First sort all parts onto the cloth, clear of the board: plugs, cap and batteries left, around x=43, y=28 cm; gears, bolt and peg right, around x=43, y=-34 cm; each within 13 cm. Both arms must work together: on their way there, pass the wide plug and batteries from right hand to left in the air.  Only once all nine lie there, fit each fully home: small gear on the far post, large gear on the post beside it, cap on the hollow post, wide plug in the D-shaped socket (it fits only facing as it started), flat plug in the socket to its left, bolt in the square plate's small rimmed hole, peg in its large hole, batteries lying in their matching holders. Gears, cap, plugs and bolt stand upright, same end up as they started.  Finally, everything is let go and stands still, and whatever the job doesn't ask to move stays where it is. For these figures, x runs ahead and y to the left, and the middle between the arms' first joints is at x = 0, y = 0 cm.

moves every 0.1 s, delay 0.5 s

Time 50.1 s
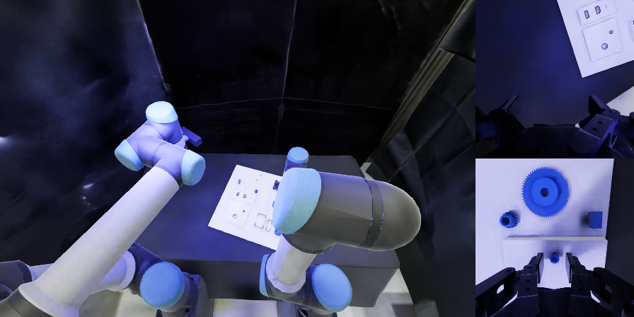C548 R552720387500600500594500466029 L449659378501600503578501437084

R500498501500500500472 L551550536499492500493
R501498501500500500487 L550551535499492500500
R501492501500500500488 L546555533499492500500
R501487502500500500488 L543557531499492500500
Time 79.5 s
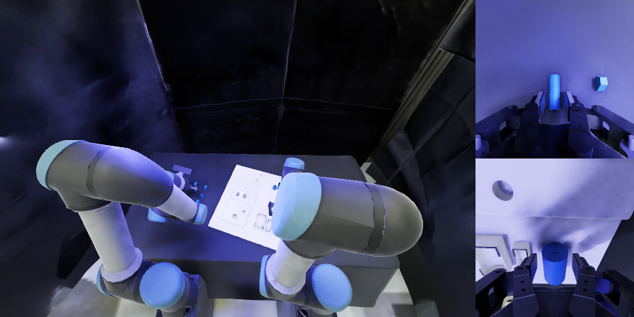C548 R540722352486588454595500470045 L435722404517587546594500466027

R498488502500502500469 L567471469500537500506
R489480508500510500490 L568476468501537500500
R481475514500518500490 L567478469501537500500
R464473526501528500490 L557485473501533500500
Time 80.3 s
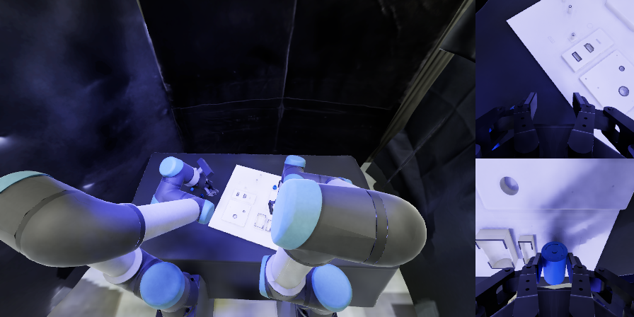C548 R537716354481588456591500459031 L472702387543588521544500410046

R443491541501538500490 L505500498500503500500
R453494534500533500490
R461496528500529501490
R476498518500519501490
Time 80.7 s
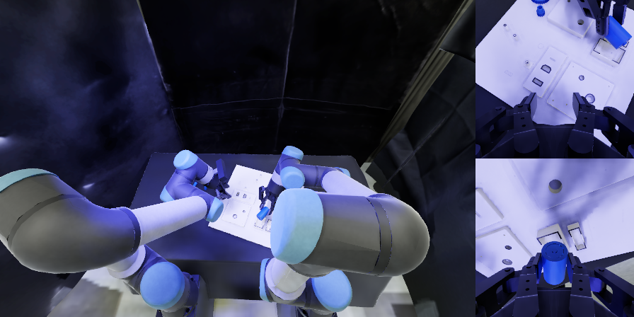C548 R518708367463588469564499423031 L485700381548588508516500401046

R483498511500514500490
R493499504500506500490
R496499501
hold
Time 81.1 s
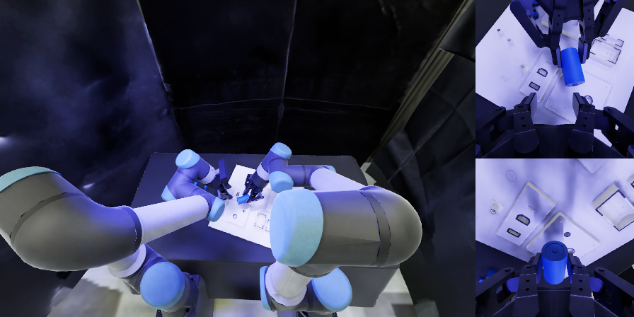C548 R501706380454588488525500403031 L486700381548588507514500401046

hold
hold
hold
L503506500
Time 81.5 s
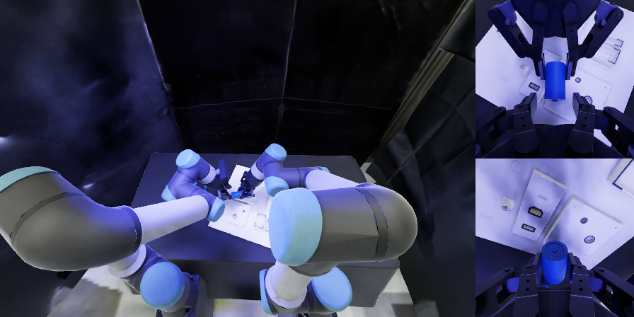C548 R497706383453588494513500401031 L486700381548588507514500401046

L507512501
L509517501
L509517501500501500500
L506512501
L503507500
L501503500
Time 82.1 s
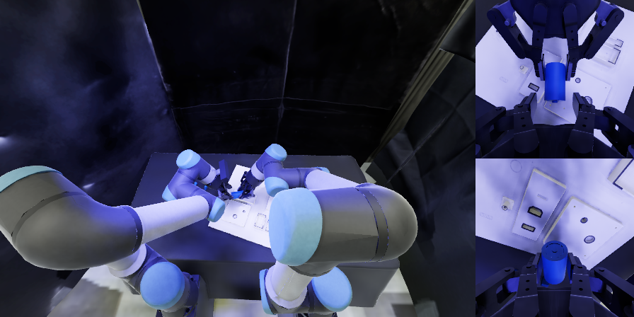C548 R496706383452588494513500401031 L487702381548587507514500401046

hold
L499501501500500501460
L499500501500499501460
L499499501500499500460
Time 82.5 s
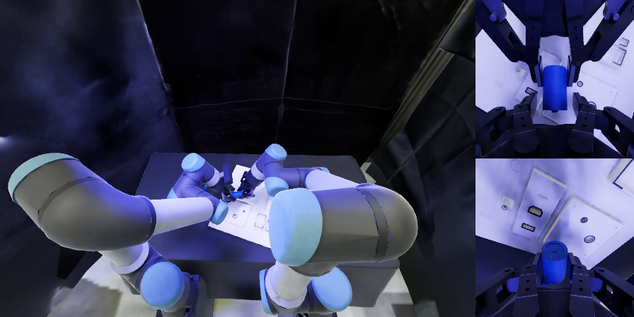C548 R496706383452588494513500401031 L490706382548587506512500401046

L500499500501500500469
L500499500501500500469
L500499500500500500469
hold
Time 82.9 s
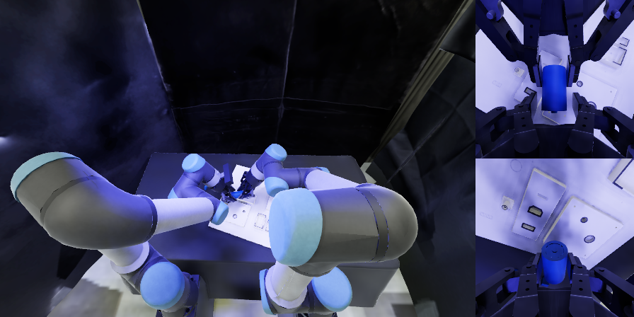C548 R496706383452588494513500401031 L490706381547588506513500401031

hold
hold
hold
R500500500500500500514
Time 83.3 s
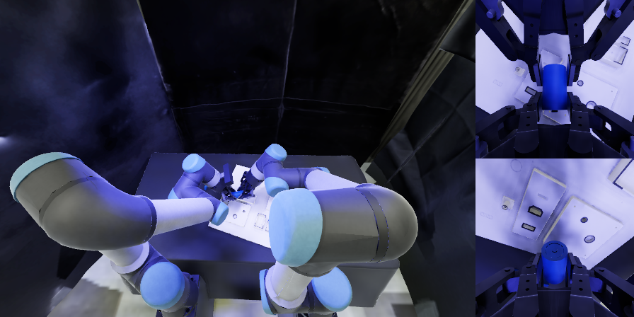C548 R496706383452588494513501401031 L490706381547588507513500401031

R501500500500500500514
R504496501500499499514
R508492502500498499510
R519488507503490496500 L497497501501498500490
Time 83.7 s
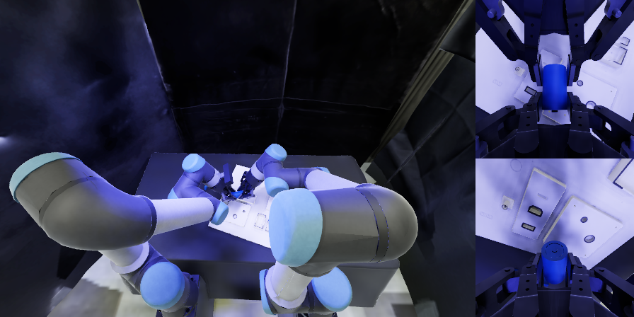C548 R496705383452588494513500401031 L489706381547588506513500401031

R529487511506482493500 L494494501501496500490
R544492519509472489486 L482493502500489500490
R553497524510467487486 L471494503499483500490
R560506529511463485486 L454499505500475500490
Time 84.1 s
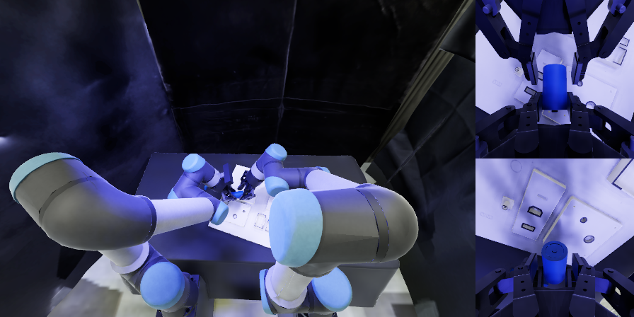C548 R497704383453588493515500401045 L490706381548588506513500401031

R561511529512462485500 L444502505500472501490
R559519529512462485500 L433508506500469501490
R555522528511463486500 L430510506499468500490
R544525523509468487500 L428515506500468500490
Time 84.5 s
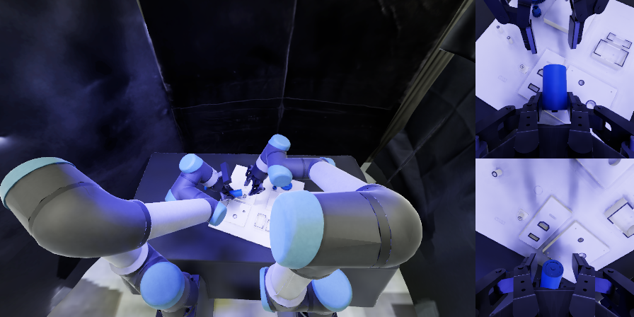C548 R511702388466594490544506410032 L485704382547587512524500403031

R535525518508473489500 L428517505499468500490
R520522509505484493500 L433522504499469501490
R511518505503491497500 L437524504499470501490
R504510501 L450526502500474501490
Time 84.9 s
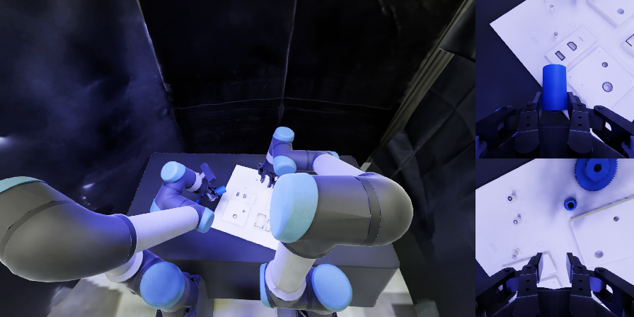C548 R532707399489599494582506443031 L463705384540587528558500418031

R502505501 L460525501499478500490
L478522499499486500490
L487518499499493500490
L495511498
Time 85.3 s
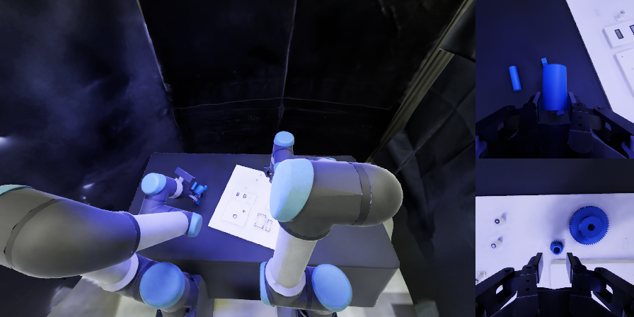C548 R541715404500600500594500465031 L439711386526587541585500447031

L496506498
L498503498
L498503498
L499502498
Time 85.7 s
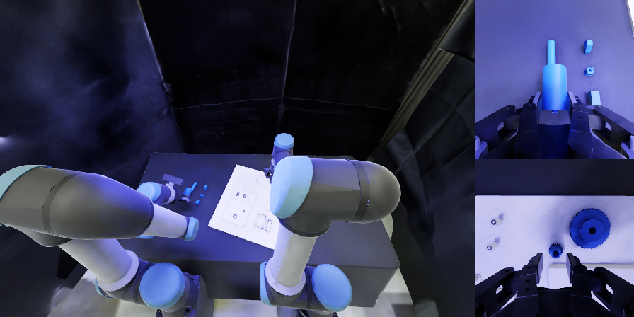C548 R541716404500600501594501466031 L429718387517587546594500465031

hold
hold
hold
hold
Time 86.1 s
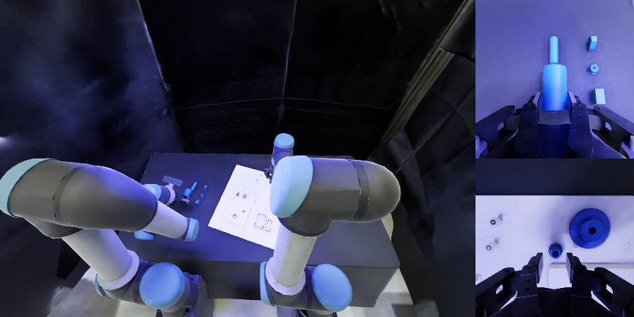C548 R541716404500600500594500466031 L428720387517587546594500465031

R501505500 L500505500
R501510500 L500509500502500500490
R500514499 L500511500
R500515499 L500508500
R500511499 L501505500500500500514
R500507499 L501502500500500500514
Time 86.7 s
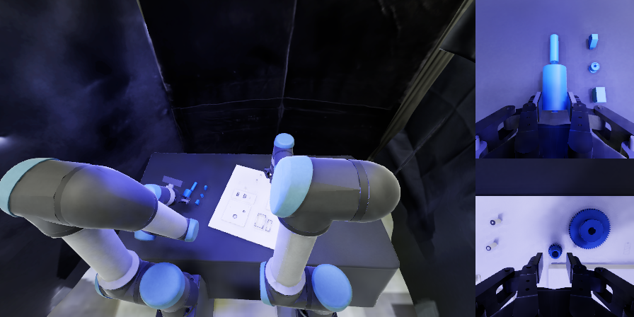C548 R541716404500600501594500466031 L428720386517587545594500466031

R499503498 L501494500500500500514
R499502498 L500487500500500500509
R499500498500500500469 L506477503496500501500
R499499499500500500469 L511473505492500503500
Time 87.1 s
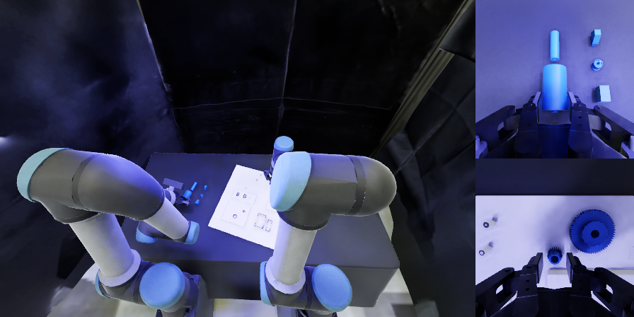C548 R541721404500600501594500466031 L428723386517587547594500466031

R499499499500500500470 L530475513481500507485
R500498499500500500485 L543483517473500510485
R501493499500500500486 L549496519471500511486
R501488499500500500486 L544506516473501510500
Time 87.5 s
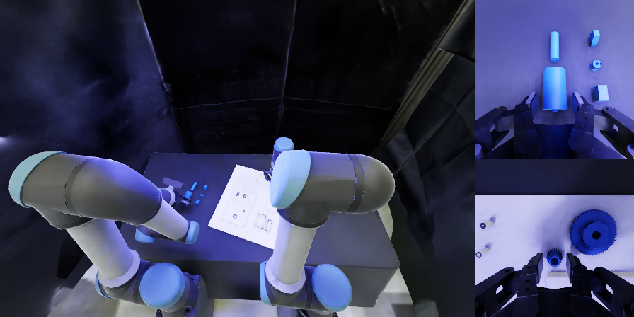C548 R541722404500600501594500466030 L428720386516588545594500466045

R512479497500500500486 L528514511483501507500
R522473495 L516513507490500504500
R543475491 L505508503
R556481488 L504503502
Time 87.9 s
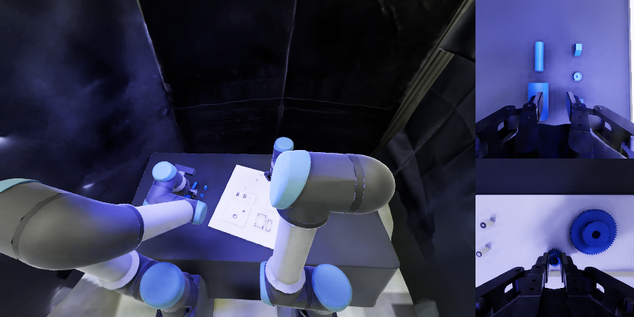C548 R541721404500600500594500466014 L441714391506598517594500466030

R568491485 L503499501
R569497485 L502499501
R568506484 L502499501
R566510485 L502499501
